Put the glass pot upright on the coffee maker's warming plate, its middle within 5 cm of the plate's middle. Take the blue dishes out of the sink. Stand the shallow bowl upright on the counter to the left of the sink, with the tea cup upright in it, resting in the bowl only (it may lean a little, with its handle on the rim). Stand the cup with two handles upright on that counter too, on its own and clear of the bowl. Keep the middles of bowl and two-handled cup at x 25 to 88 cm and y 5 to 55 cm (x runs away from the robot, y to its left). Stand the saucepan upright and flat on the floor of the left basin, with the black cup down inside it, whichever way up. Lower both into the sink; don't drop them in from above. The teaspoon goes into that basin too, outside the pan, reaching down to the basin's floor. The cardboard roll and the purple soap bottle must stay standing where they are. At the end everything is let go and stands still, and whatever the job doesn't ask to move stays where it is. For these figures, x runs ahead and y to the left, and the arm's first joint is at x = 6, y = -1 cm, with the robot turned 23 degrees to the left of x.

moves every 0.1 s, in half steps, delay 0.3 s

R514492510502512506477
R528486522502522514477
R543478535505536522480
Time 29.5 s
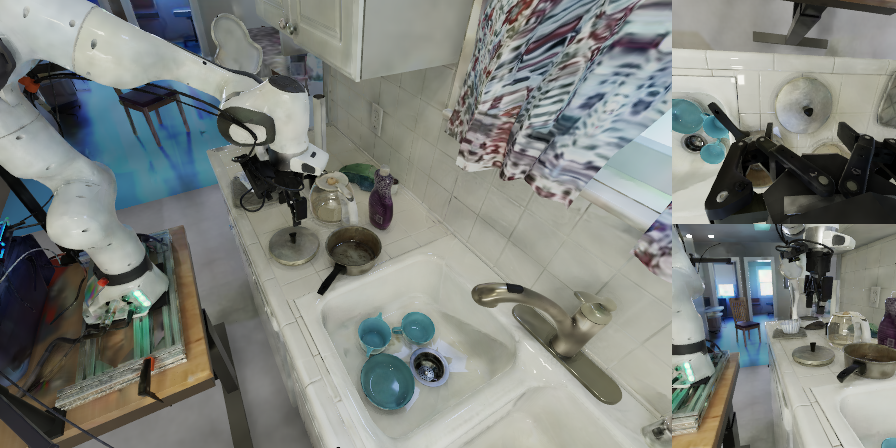C543 R470643410492600506451491587083e365536390

R553472542505544528488
R560472544504548532500
R562474543505548534500
R563476541505550534500
R562476537505550534500
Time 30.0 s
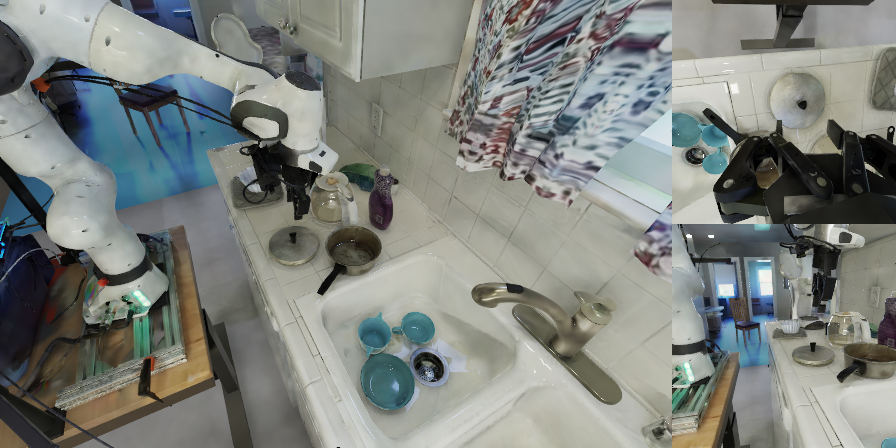C543 R475640415483598511469484594060e373537393

R559476534505550534500
R557476534505550534500
R557476534505552534500
R557476534505552534500
R557478534505550534500
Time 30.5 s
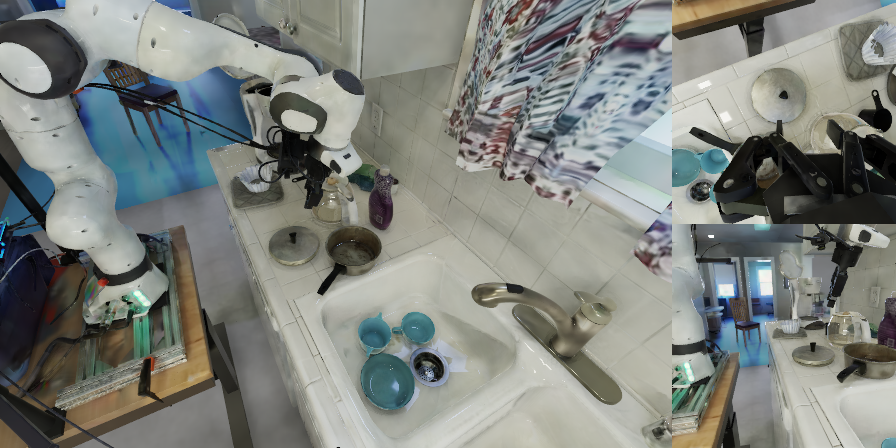C543 R483636422469593522502478597060e388541398

R555480535505550534500
R556482537505550534500
R556484537505550534500
R556486537505550534500
R554490537505550534500
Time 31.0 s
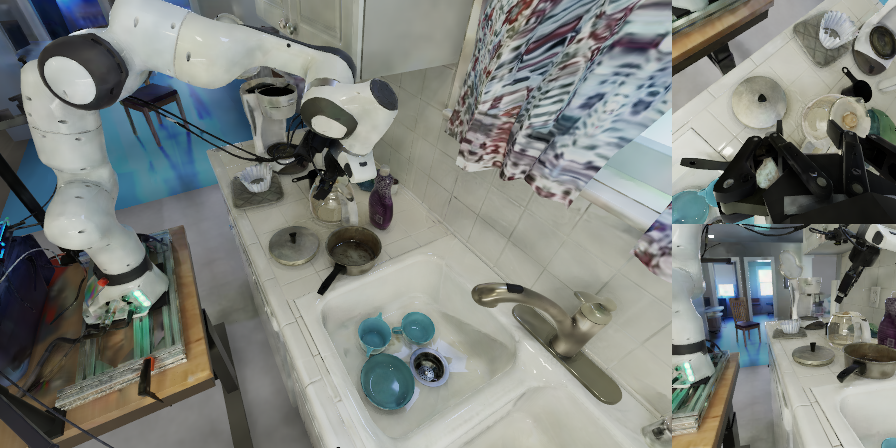C543 R491634429461585536536478591060e401548400

R555496539505548534500
R553502540505548534500
R551512540505548534500
R546518538505546534500
R534514529504534526500
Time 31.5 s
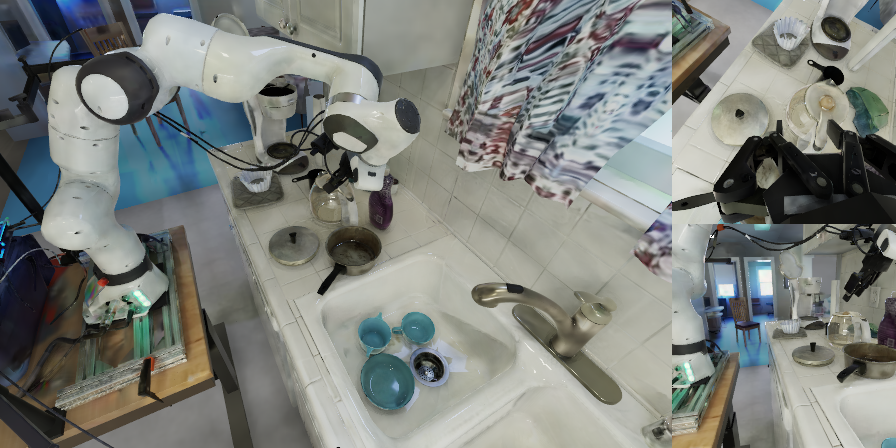C543 R500634437460576552565484574060e411555401

R528514522503530522500
R523512518502526518500
R522510516503524516500
R521510514502522512500
R520506510501516508500
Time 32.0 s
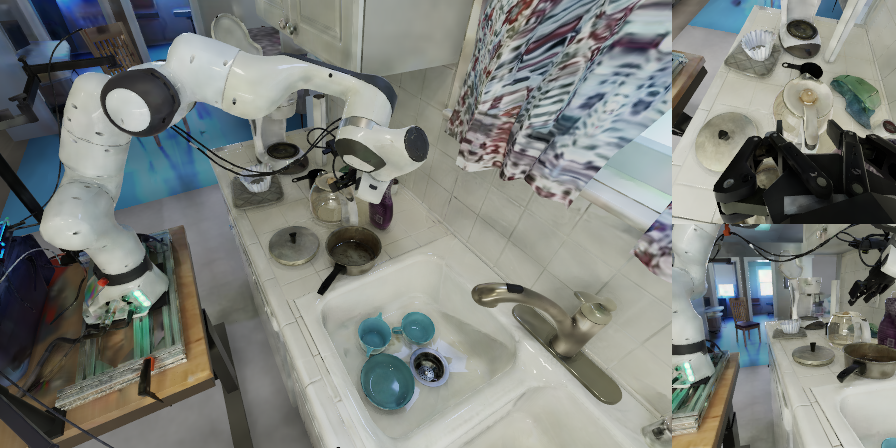C543 R505639442460568562581494558060e417560401

R515506508501514508500
R513508506502514506500
R513510506502514506500
R510514505502514506500
R509510503502512506500
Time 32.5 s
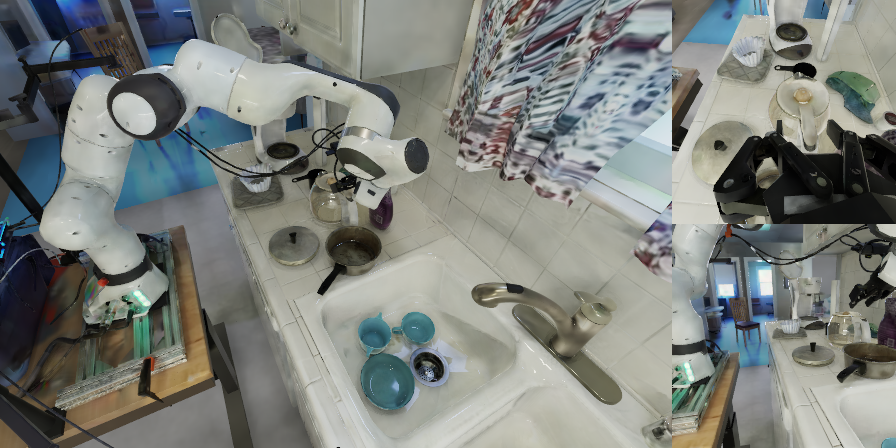C543 R506641444461566565585498552060e418562401

R508504504501510504500
R508498504501508502500
R508496504501508502500
R508494504501508502500
R508494504501508502500
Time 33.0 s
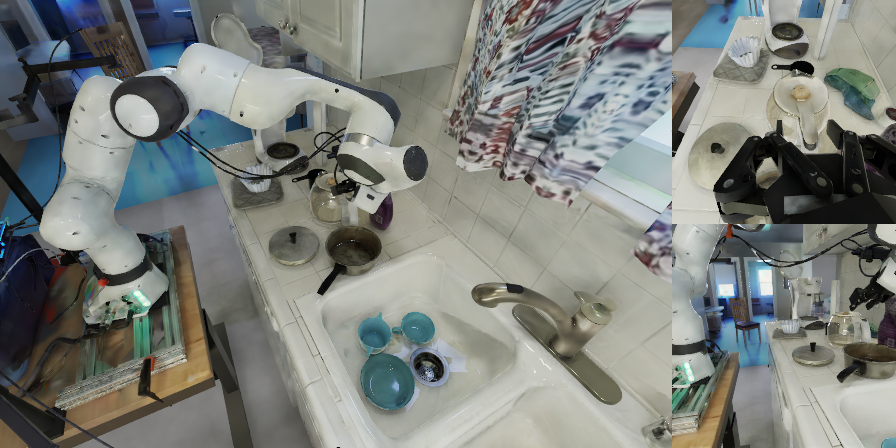C543 R506644444462565566587500550060e419562401

R505494503
R503496501
hold
hold
hold
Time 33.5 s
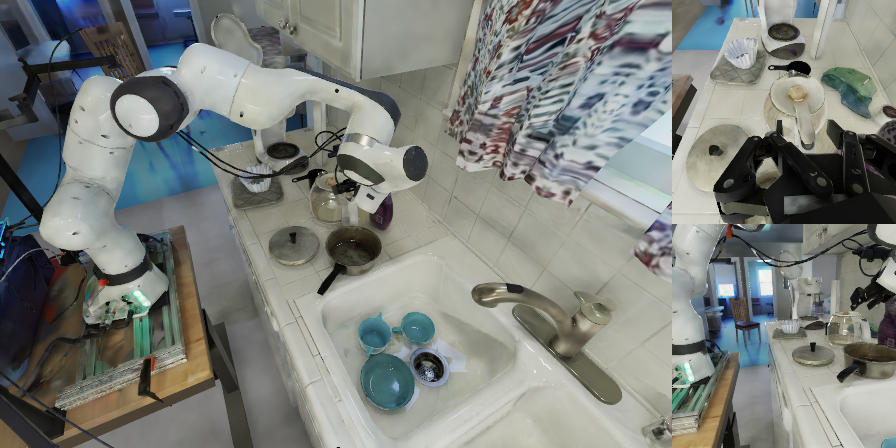C543 R508643444464565567588500547060e419562401

R497498499
R498496501
R498496501
R498496501
hold
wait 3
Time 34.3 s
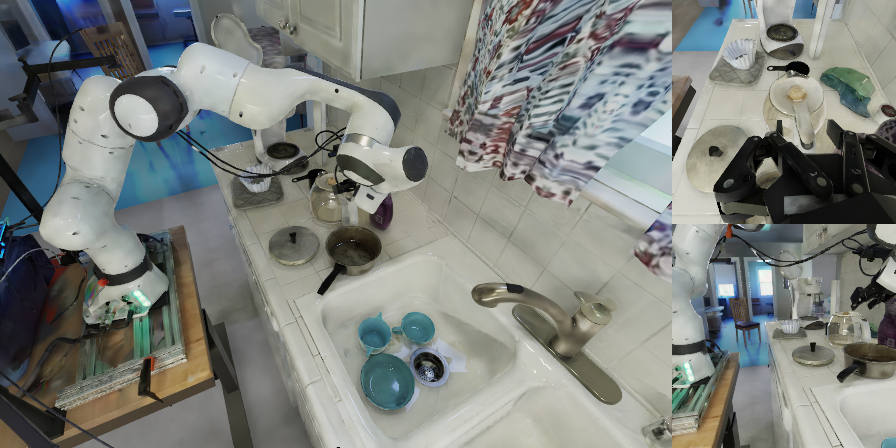C543 R508643444464564568588500547060e419563401

hold
R500526506505496503500
R501546510510494505500
R504554511512494505500
R505562509512492505500
R508558506511492503500
R510550505509492501500
R512540505508492499500
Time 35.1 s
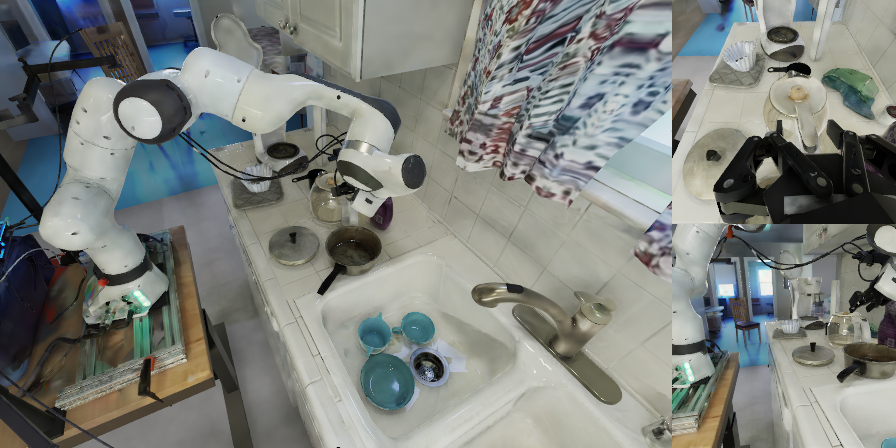C543 R506648446462561569588502547060e420564401

R514530504508492498500
R513522502506492498500
R513522502505492496500
R513522500505494496500
R513526500505494496500
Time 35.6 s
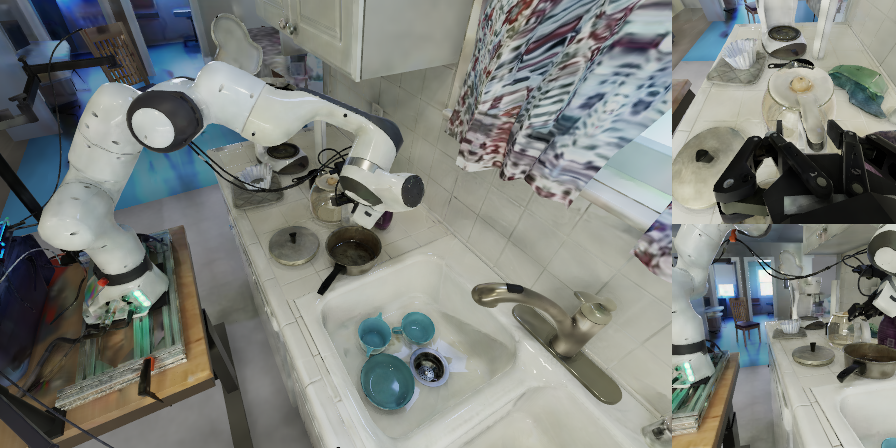C543 R506655447460558571588502548060e423568401

R513526500503494497500
R513524500503494497500
R515518500503494497500
R515514500503494495460
R515512500503494495460
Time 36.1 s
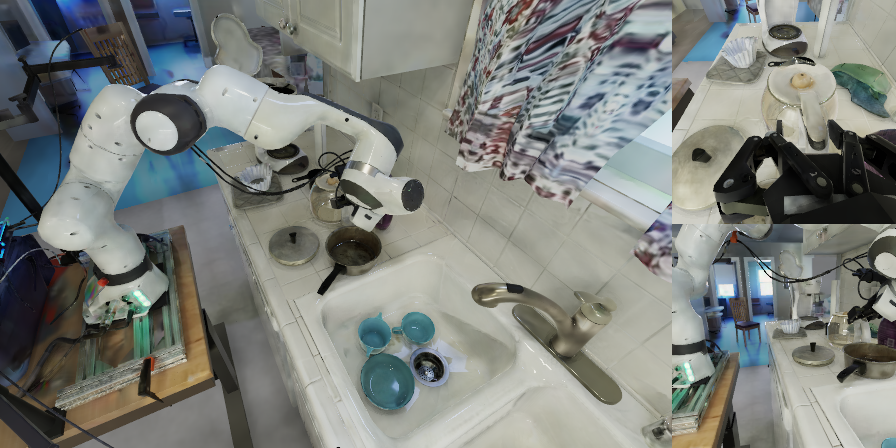C543 R505657447459558571587503548060e424569401

R515512500503494495460
R512512498503496497460
R508510498504496499460
R504506499502498499469
R499506498500498500471
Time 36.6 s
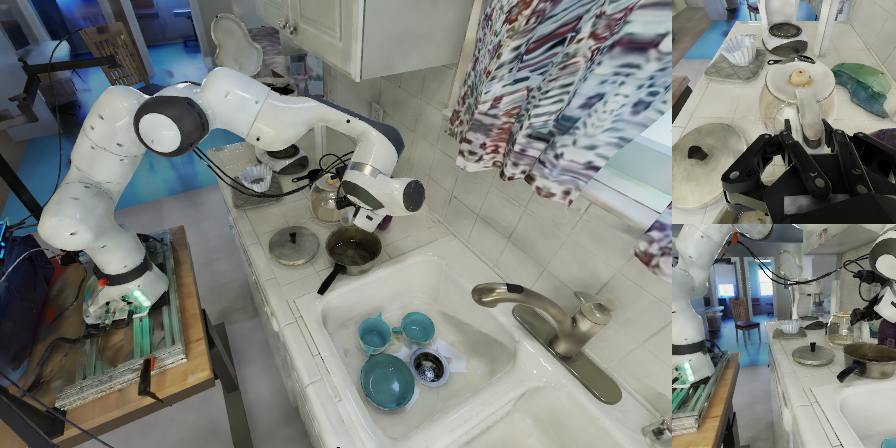C543 R507658448459558571587501550031e425570401

R499504498500498500471
R497504499500498500471
R497504499
R497504499
R497504499
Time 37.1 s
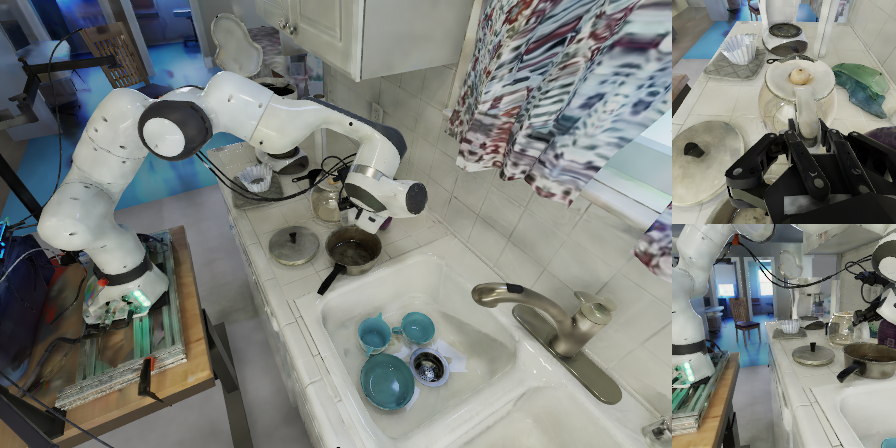C543 R507658447459557571586500550030e426571401

R497504499
R497504499
R497504499
R497504499
R497504499
R497504499
R497504499
R497504499
R497504499
R490486509
R485468518
R465434528500506500490
R445400537498514501490
R421370542498524501490
R427380534499524503490
R408372534501532504490
R403392539501534504490
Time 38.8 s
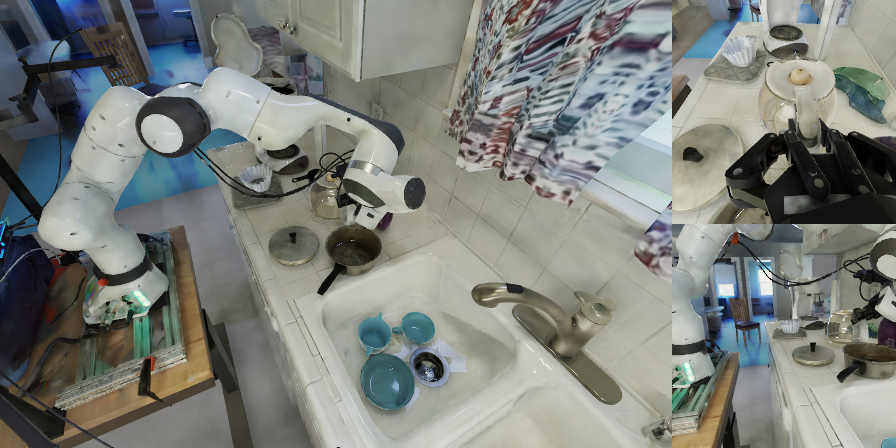C543 R505654451460558571587499550030e422567402

R396408548502538506490
R393420553502538506490
R392434562502538506490
R394444568502538506490
R396452569502536506490
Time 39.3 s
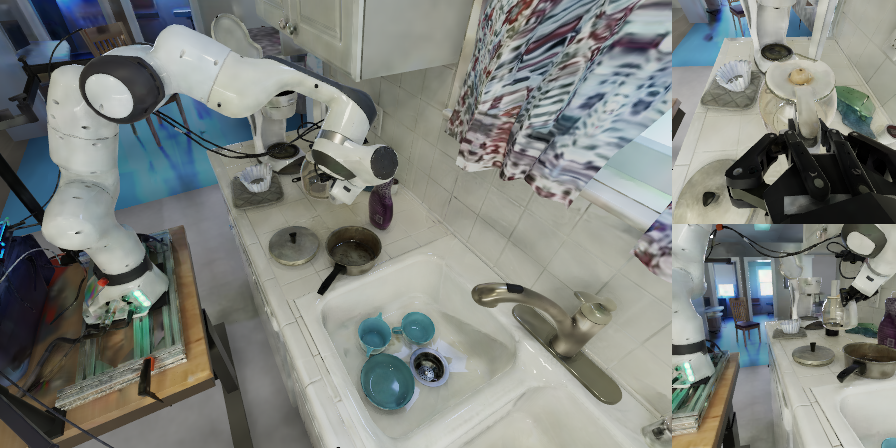C543 R495639459471558576593498537030e405551402

R397458573502536506490
R399460572504536505490
R402462569504536505490
R406468566504534505490
R407472565502534506490
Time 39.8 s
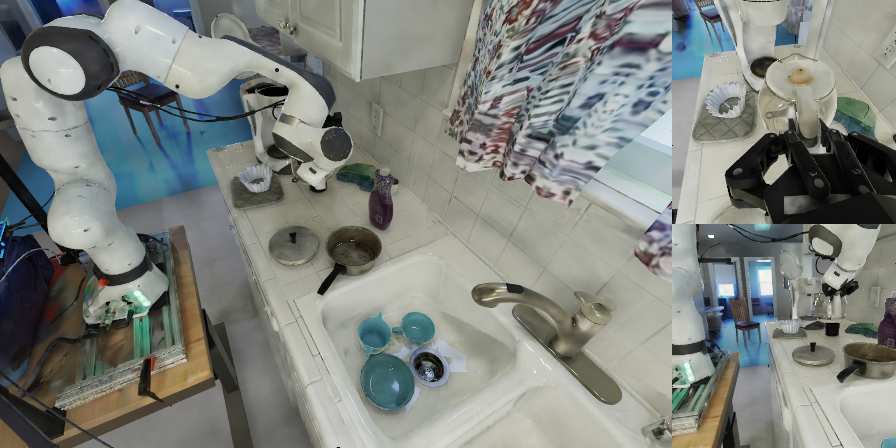C543 R483636473485558580598498520030e388542401

R414474559502532506490
R431474539502524506490
R442480529504520505490
R454484521504518505490
R461488521504518505490
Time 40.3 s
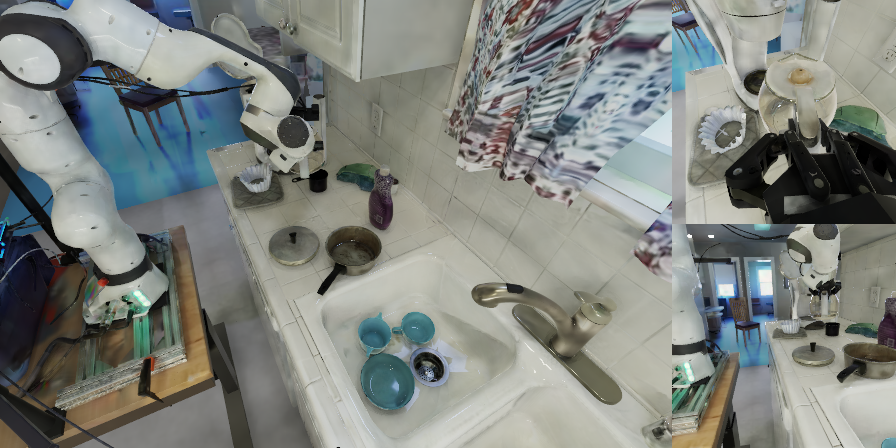C543 R471636488497559581600498505030e377538401

R462490520503514503490
R464486518503512503490
R469484514503510501490
R473484509504508501490
R475484508504508501490
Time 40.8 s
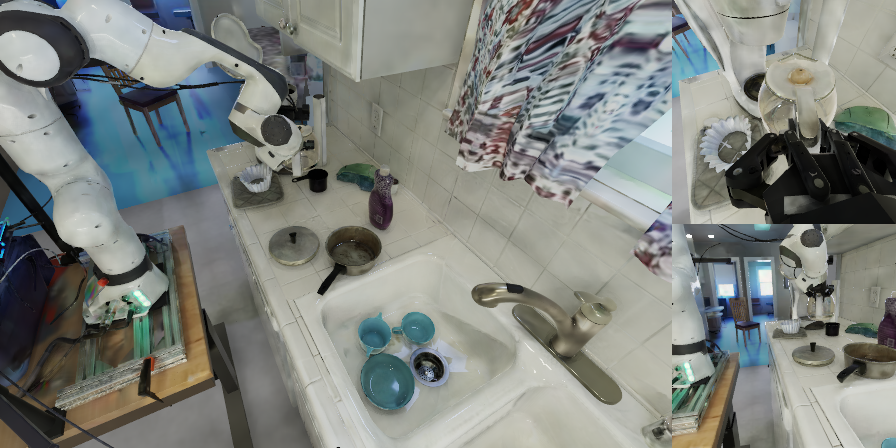C543 R466639493501558581600499499030e374537401

R477486507504506501490
R477488507504506499490
R481486506
R484484503
R485482499
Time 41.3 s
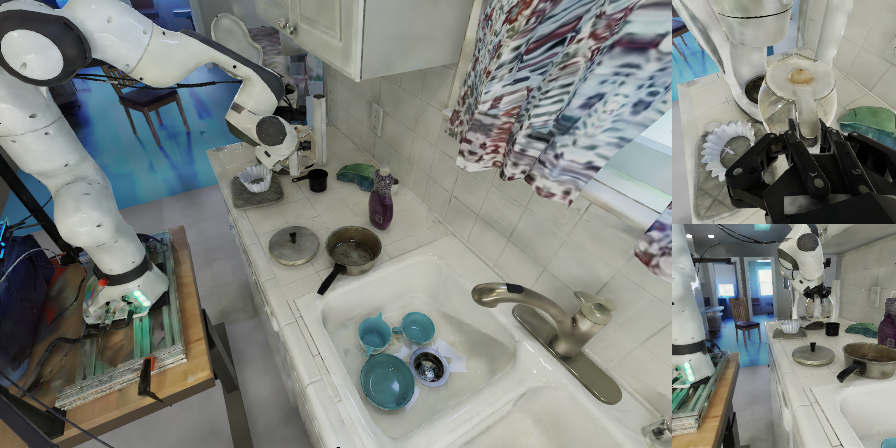C543 R464640496502558582600500497030e374537402

R487482498
R489482497
R486482496
R488482495
R490484495
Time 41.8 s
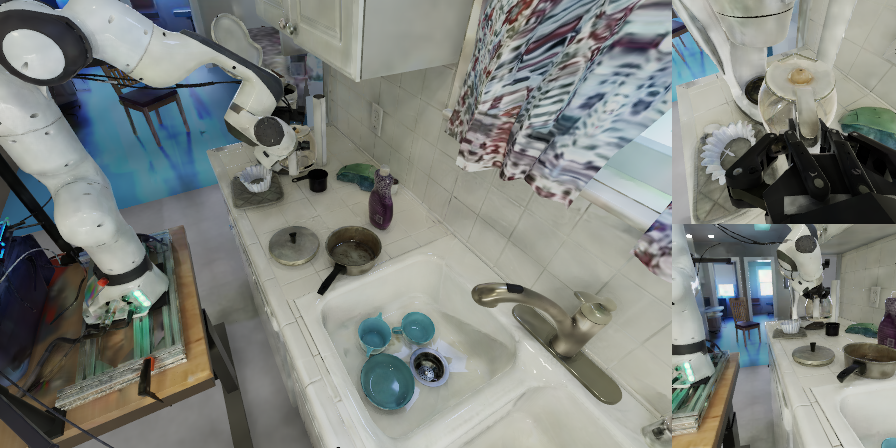C543 R464641497503558582600500496030e373537402

R492488496
R497494497
hold
hold
R504504501
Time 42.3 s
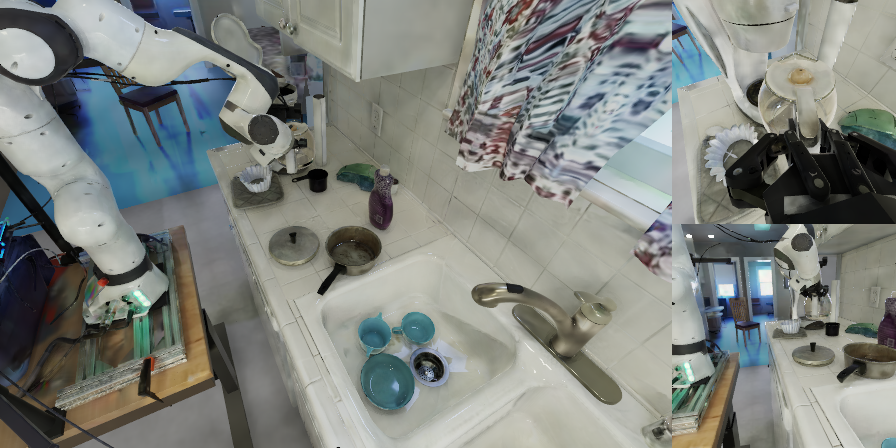C543 R462638496505557582600499495030e371537401

R504504501
R504504501
R504504501
R504504501
R504504501
R504504501
R505502503
R503502503
R503500503
R503498503
R503496503
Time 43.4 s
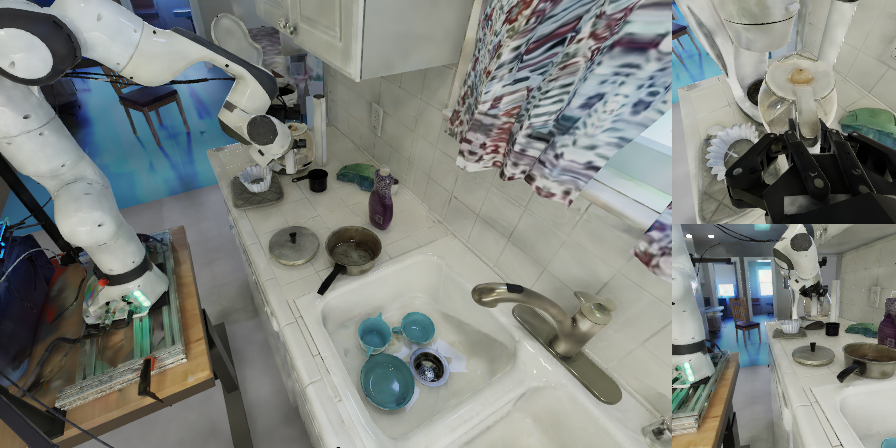C543 R462639495505557582600499495030e371537400

R503496503
hold
hold
hold
hold
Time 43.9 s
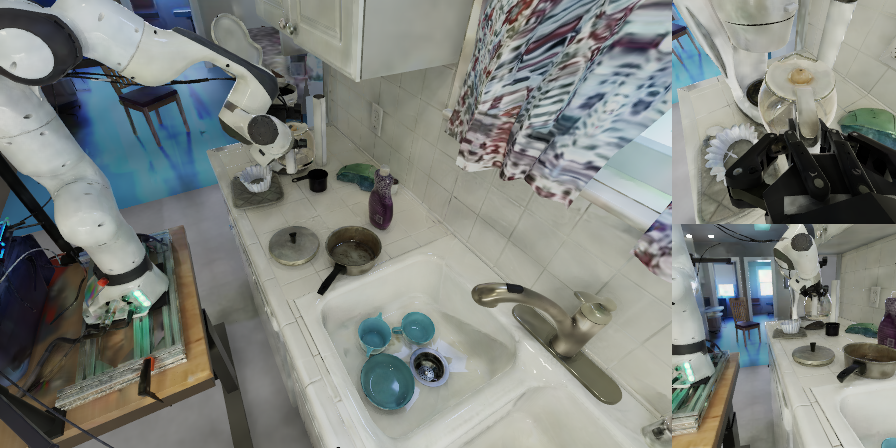C543 R462638496505557582600499495030e371537401

hold
R492510513
R485520526
R479528540
R476532550
R476528556
R477524560
R477516560
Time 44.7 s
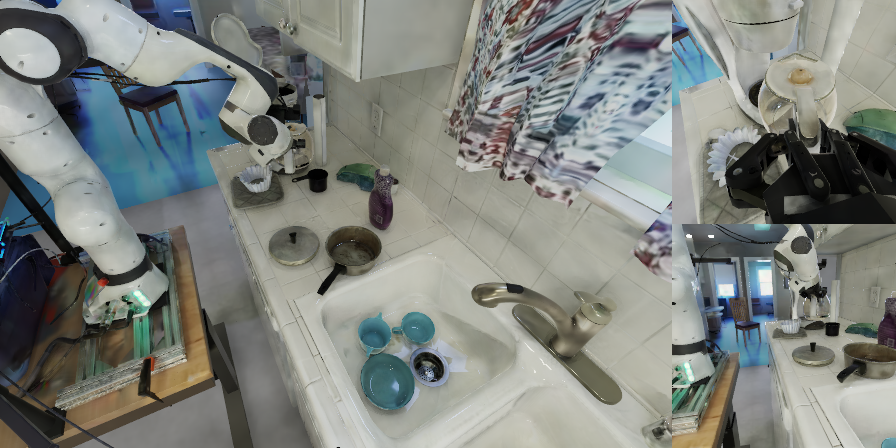C543 R460641500504557582600502494030e372537402

R477510560500498494490
R477504558500498494490
R477502558500500494490
R477502558500500494490
R479502553
